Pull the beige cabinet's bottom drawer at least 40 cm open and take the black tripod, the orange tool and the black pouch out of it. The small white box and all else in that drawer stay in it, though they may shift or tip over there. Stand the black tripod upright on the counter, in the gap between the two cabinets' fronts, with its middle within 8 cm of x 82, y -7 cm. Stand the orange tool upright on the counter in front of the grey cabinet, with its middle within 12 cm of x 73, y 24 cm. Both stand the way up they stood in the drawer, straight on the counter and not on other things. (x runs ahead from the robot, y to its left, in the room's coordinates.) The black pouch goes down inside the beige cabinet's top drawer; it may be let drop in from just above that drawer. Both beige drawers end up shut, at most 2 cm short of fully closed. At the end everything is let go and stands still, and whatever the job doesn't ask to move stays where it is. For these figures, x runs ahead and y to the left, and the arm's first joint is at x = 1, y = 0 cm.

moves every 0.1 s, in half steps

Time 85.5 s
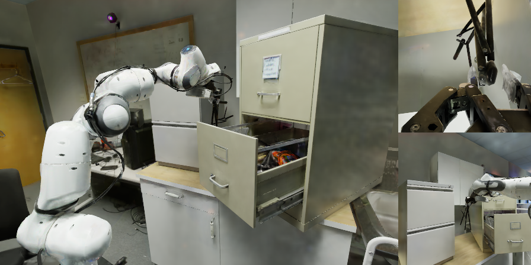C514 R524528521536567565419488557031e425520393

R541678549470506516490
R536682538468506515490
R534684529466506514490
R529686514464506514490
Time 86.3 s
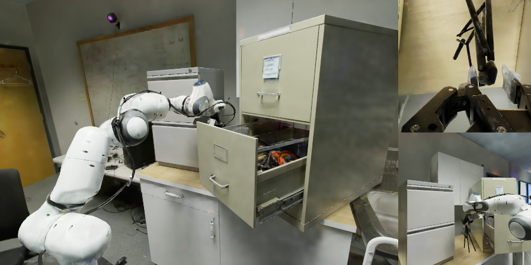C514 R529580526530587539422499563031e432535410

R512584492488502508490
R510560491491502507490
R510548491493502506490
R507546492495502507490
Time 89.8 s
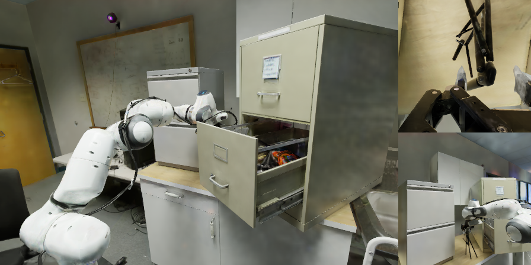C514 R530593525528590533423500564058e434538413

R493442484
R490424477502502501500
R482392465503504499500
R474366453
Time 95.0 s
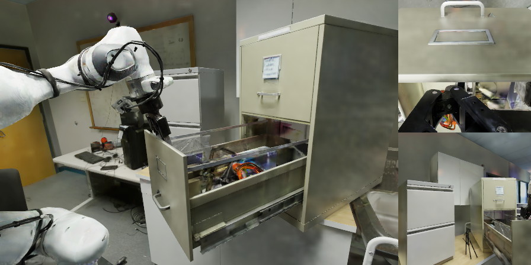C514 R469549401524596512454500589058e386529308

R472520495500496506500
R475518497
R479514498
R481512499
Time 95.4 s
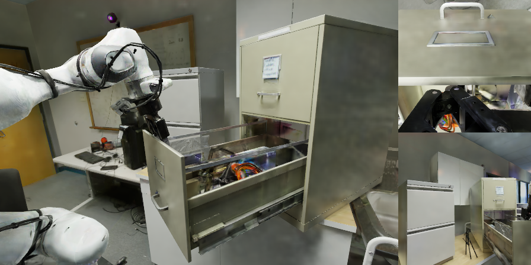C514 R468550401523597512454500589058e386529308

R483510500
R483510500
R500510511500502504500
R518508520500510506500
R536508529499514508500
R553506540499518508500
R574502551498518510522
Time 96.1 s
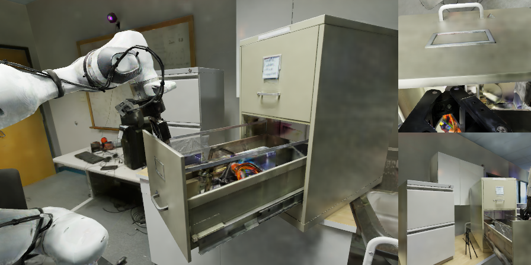C514 R470552401520598508461500592059e387526311

R594496561498520510522
R620494572500522511519
R639494579499522513511
R654498579498520516500
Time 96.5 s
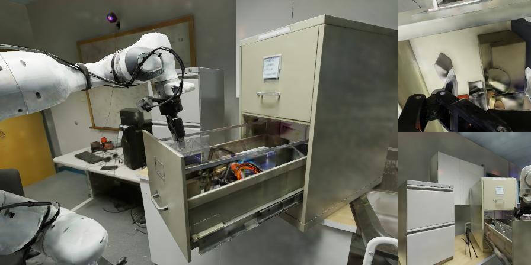C514 R482553407514599505471500596080e394518324

R663502578495516517500
R668506571495510517500
R668510565493502517500
R670516555493496517500
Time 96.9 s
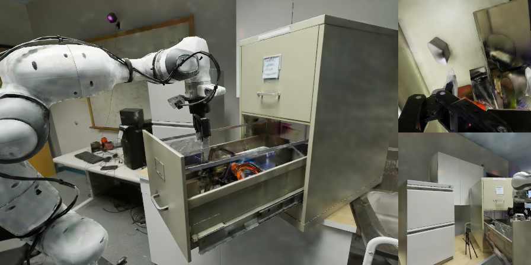C514 R502556414503600502480498598080e408511344

R668518548492494514500
R668526539494490510500
R668532533493488506500
R663542524494484500500
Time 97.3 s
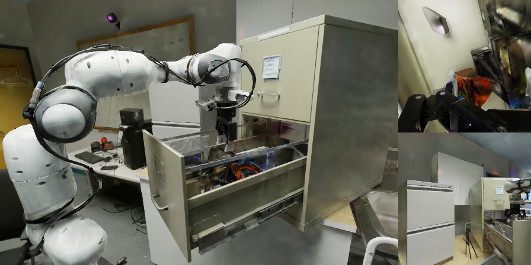C514 R522562417495600502479497598080e422512364

R659548518495482496500
R642546511497482492500
R629542506497484490500
R614534505499486487500
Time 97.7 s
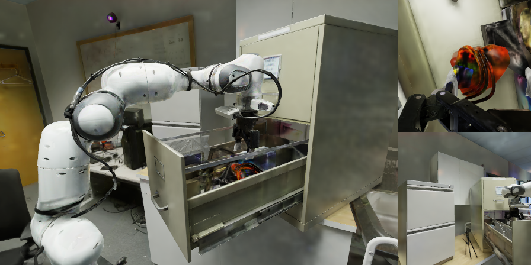C514 R538570416494600500475498597080e433517376

R604530503500486485500
R581518507501488486500
R560508511501488486500
R546500514501490487500
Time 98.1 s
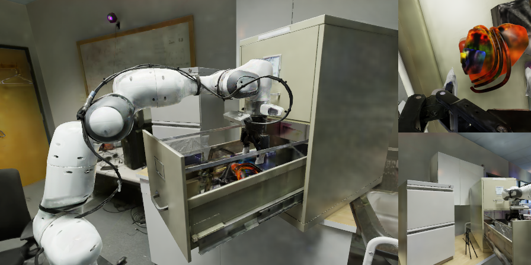C514 R545573415496600500474499596080e438520379

R538496517503490488500
R536494517502492490500
R535498516502492490500
R530500512499492491500
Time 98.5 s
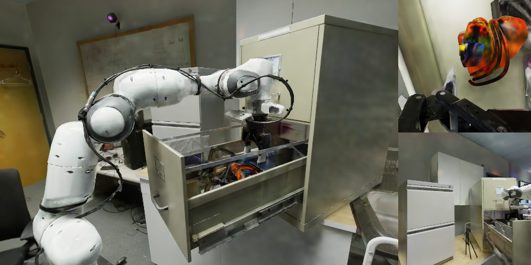C514 R548573416499600501471499596080e439520380

R520502508499494493500
R511502504
hold
hold
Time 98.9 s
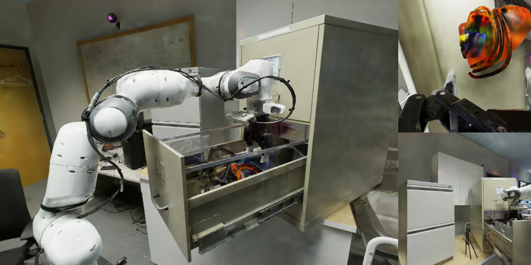C514 R550573417501600500469500595080e439521381

R496498499
R496498500
R496498500
R496500500
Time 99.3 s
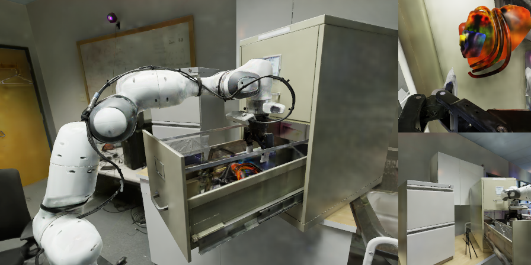C514 R550573417501600500469500595080e440521381

R496500499
R497500497
R497500497
R496500499
R496500499
R496500499
R496500499
R496500499
R496500499
R496500499
R495516502497492507500
R493530506494484515500
R493548506493484519500
R498560506494488521500
R503558503496492516500
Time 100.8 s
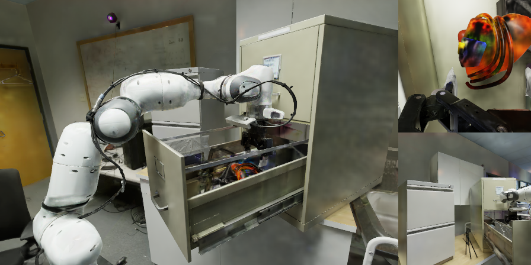C514 R548579417495600497464501593080e441522383

R504550501498494510500
R499542502501496507500
R497538503502498505500
R501528503
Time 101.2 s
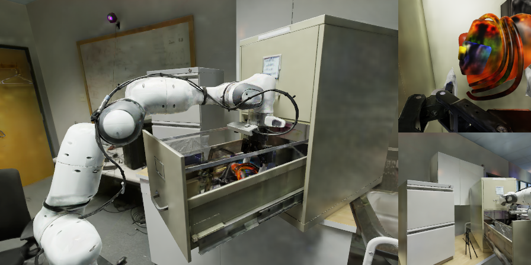C514 R547585417491599494463502593080e442524384

R502518505
R504510506
R506504507
R506504507
R506504507
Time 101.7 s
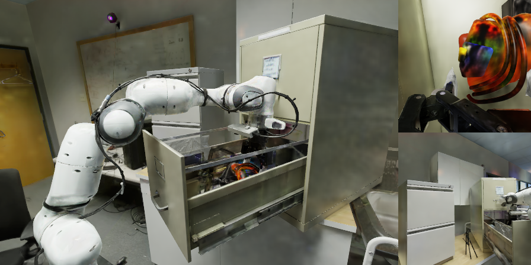C514 R547586417491599494463502593080e442524384

R504504506
R502504505
R503502503
hold
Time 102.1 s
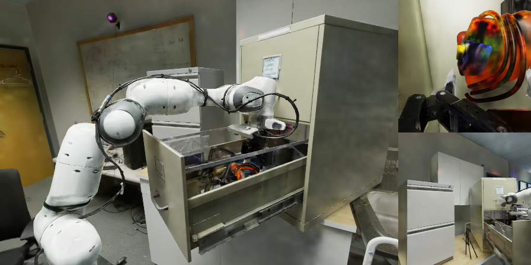C514 R548587417491599495462501592080e443524384

hold
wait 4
R500504500
R499510497
R497516497
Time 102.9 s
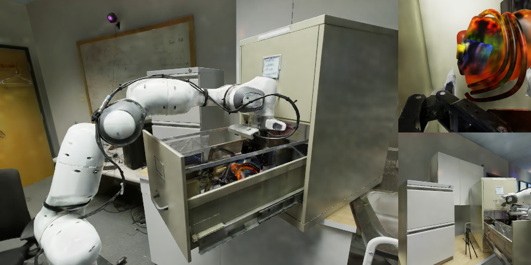C514 R548587418491600496462500592080e443524384

R493520495
R491522496
R489520496
R487520495
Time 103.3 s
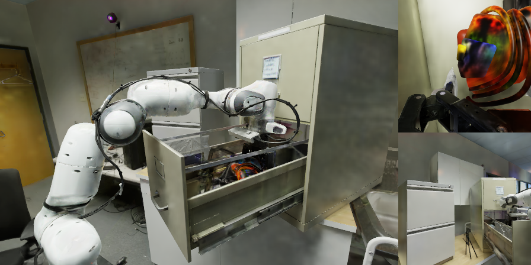C514 R548590417491599496462500593080e443524384

R485518494
R483516493
R481516493
R481516494
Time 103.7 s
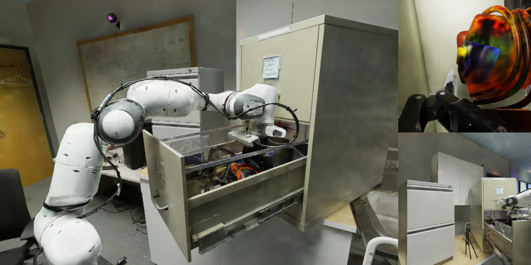C514 R548593417490599497462499593080e442523384

R481516493
R483512493
R486506492
R488502493
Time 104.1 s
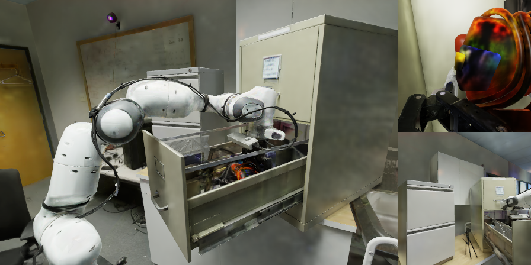C514 R547595417490599498462498593080e441523383

R488500491
R490498492
R492498493
R493498495
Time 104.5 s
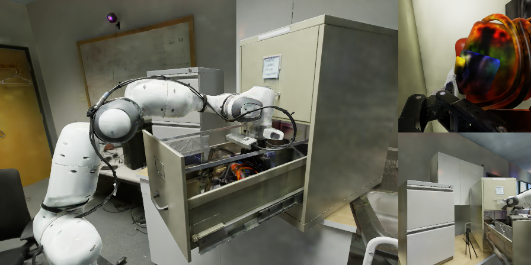C514 R545595417490599497461499592080e440522383

R497500497
hold
hold
hold
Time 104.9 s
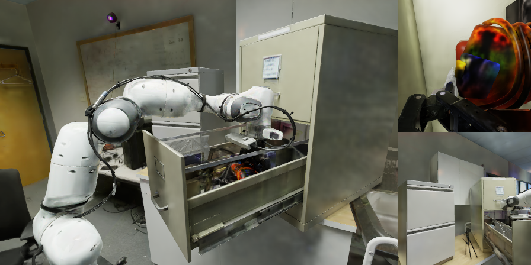C514 R545595416491599496461500592080e439521382

hold
hold
R502500501500500500460
R502500501500500500460
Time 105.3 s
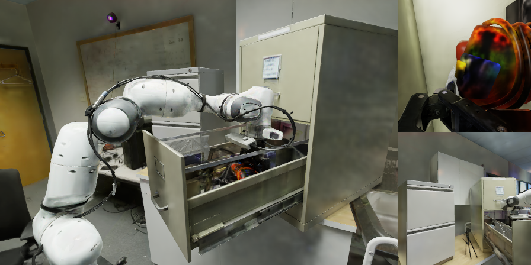C514 R545595416491599496462500592076e439521382

R502500501500500500460
R502500501500500500460
R502500501500500500460
R502500501500500500460
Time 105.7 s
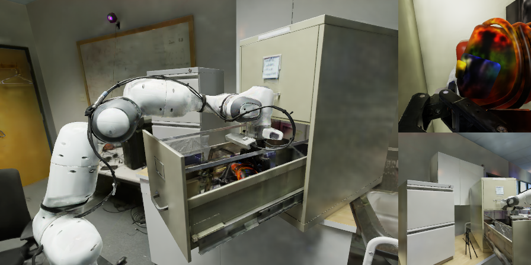C514 R545595416491600496462500592075e439521382

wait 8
R499484502
R497466503
R491438507501498496490
R485408511503498493490
R473366519504494489490
R457336522507494488490
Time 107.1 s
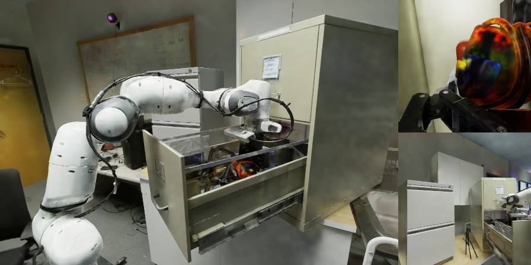C514 R546587419495600497460501592075e438520381

R444312527509492484490
R438300531511490483490
R431300543513488484490
R425304552514486482490
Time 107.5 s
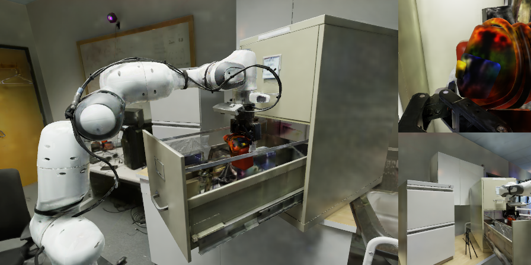C514 R540561425505600503456499590075e431516377

R426314561512486481490
R428322568512484481490
R428332579511484483490
R430338584509484482490
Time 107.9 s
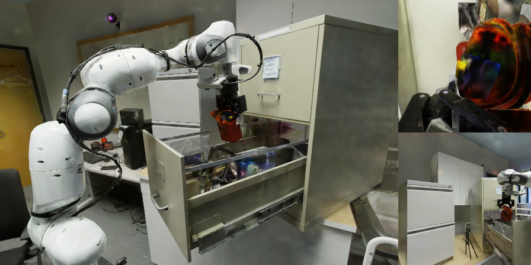C514 R530537437514598511448497586075e427514375

R425352597509482482490
R422366609507482481490
R413392625507480481490
R406412637507480483490
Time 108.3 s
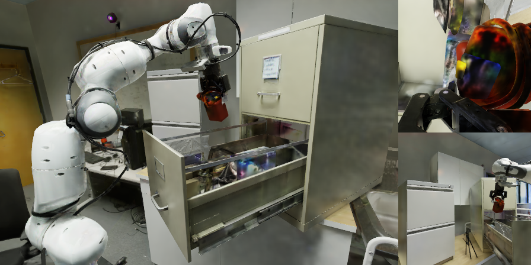C514 R518520453521596518440498580075e427515380

R400436643506480485490
R396452642505480487490
R396470637505480487490
R395480634505480487490
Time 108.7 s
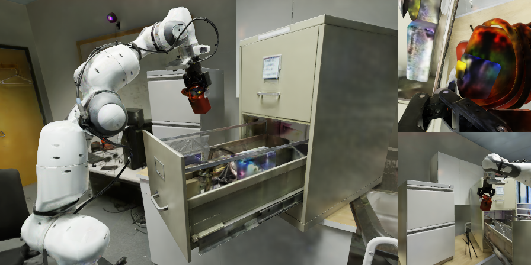C514 R500516476522595523431499572075e424517387

R396488635507482488490
R398494638509482488490
R398504636508484490490
R399512634508488490490
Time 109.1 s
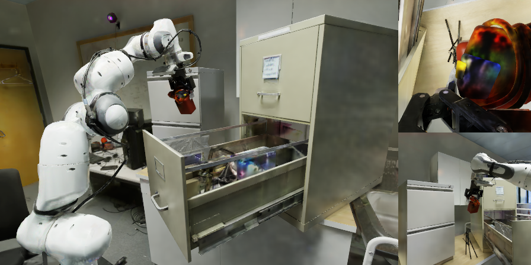C514 R483520497522594527425499566075e420519393

R399526628505494493490
R398536625504498495490
R400554615501506496490
R404566606501512498490
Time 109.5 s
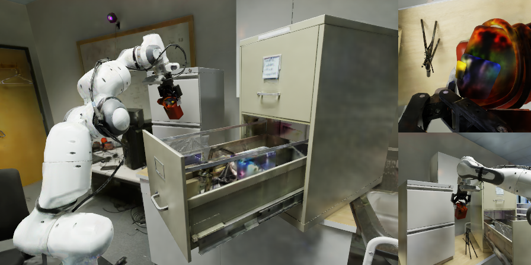C514 R467528513522594527424499565075e417522400

R409584587497524501490
R413598571493530506490
R424612549492540510490
R431622533490546513490
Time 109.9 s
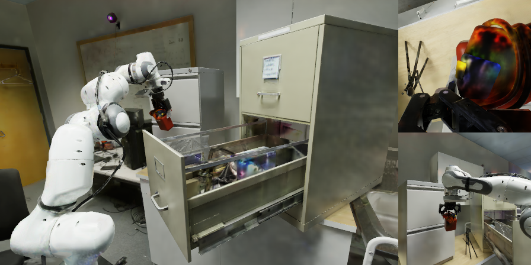C514 R450549527521596517436500577075e412528409

R442626522490552515490
R446626517491556516490
R451626519494560519490
R452626522497564523490
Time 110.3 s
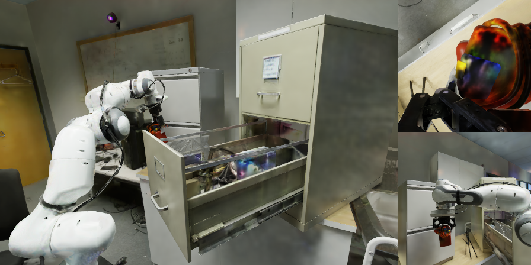C514 R443569530518598506457502590075e410532414

R460624525499568523490
R467622528501572524490
R478614532502574522490
R488610536504578523490
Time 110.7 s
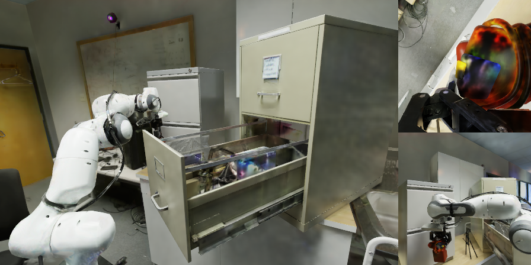C514 R436594535508600499497502600075e410537419

R498602538506578522490
R503600540509578521490
R506596539510572519490
R503596536510568519490
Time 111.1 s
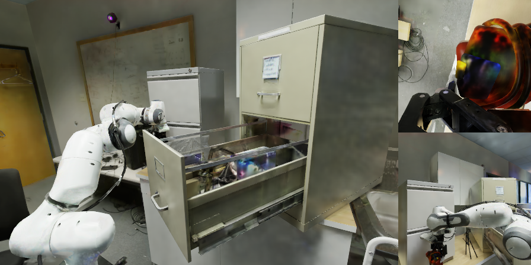C514 R437614541499600500535500594075e412543424

R501582529509556516490
R500570522507546514490
R499544514506532511490
R496522509507522509490
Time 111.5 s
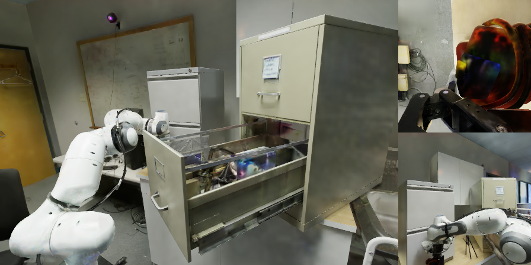C514 R438629544496600502554500584075e412546426

R495508507507514509490
R494502504505510509490
R495502502505508509490
R495508502506506507490
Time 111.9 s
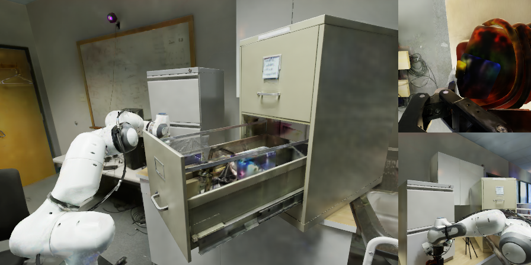C514 R438632545495600504558500582075e412547426

R495508502504506506490
R493508501504504506490
R493508501504504506490
R493508501504504506490
R493508501504504506490
R493506501504504506490
R493506501504504506490
R493506501504504506490
R493506501504504506490
R493506501504504506490
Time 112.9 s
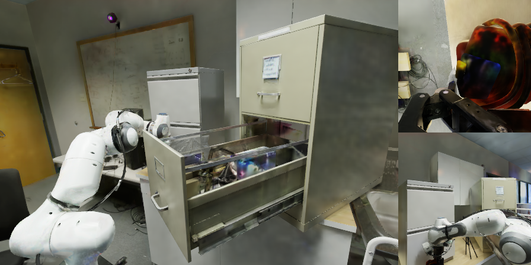C514 R438632545494600504558500581075e412547426

R492506503504504506514
R492506503505504504505
R493506501505504504505
R493506501502502505505
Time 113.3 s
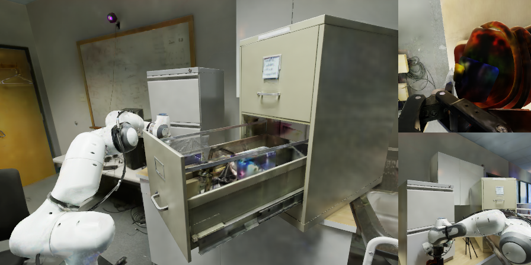C514 R438633546494600506559499580081e412547426

R491502494
R492498493
R496496494
R498496495
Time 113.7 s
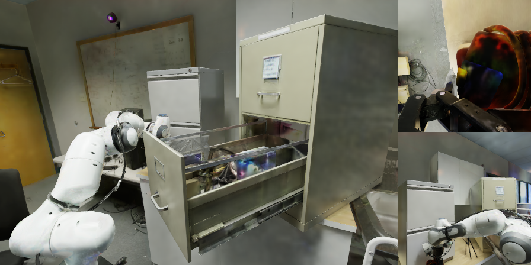C514 R437633546493600506560499580080e412546426

R500496494
R500496494
R500498494
R503478493
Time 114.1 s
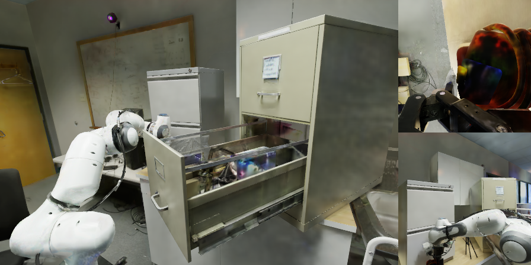C514 R437633546492599506560500580080e413546425

R508456490
R513436484495500496500
R518422481494498493500
R523418481491498490500
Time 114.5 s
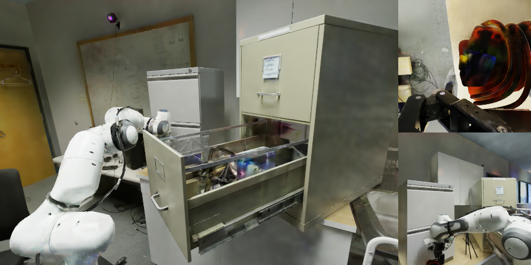C514 R438624544492599506560500580080e413543424

R524418484490498487500
R522414478491496486500
R519412475493492486500
R510400463494484487500
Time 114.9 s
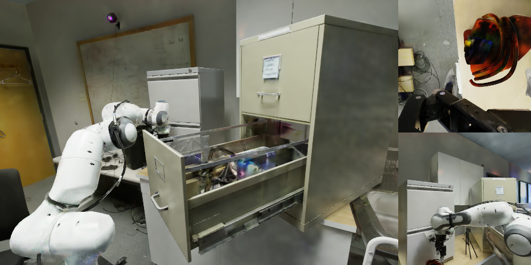C514 R440611541495600504558500582080e413540421

R504388452496476490500
R494374439497464490500
R487364430501458492500
R488356422506450490500
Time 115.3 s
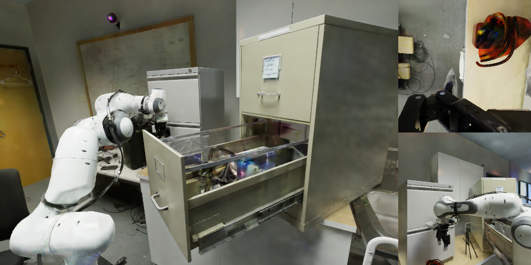C514 R439592534497600505545497589080e412532414

R492354413508444490500
R512356410510438485500
R531358411512436481500
R556366419512434475500
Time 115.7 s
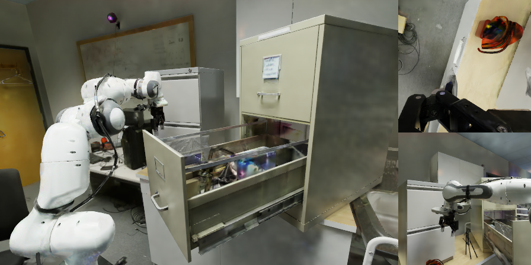C514 R440567524502599513517487598080e411522401

R573374426514434471500
R593384434512436466460
R607390444511438461460
R619396451507438455463
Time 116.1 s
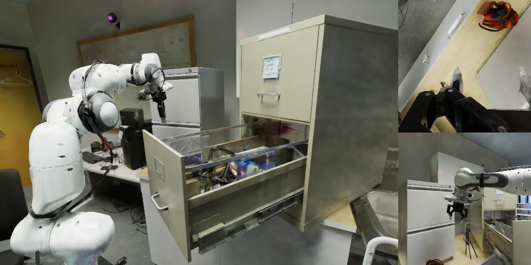C514 R453548513511597523484479596063e412516389

R625400457507440451473
R628406454500440446482
R631410451497442443491
R631416442489444442500
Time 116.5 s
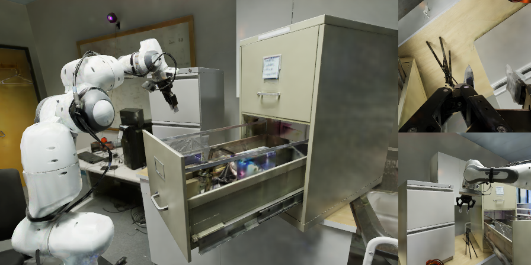C514 R470532505527592529452487587040e413513381

R632420434485446440500
R633428426479448440500
R633432420473450439500
R632438413466452439500
